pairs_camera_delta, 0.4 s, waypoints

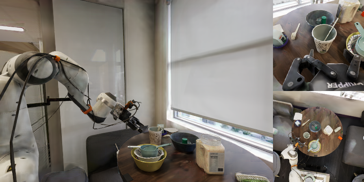R 41 243 839, 80 59 -5, -12 8 -99, 88. Camera 418, -2 -100 -7

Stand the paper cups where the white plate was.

position x=+1 y=+0 z=+0 rotation rx=-0.4 ry=+0.0 rz=+0.4 grip=+1
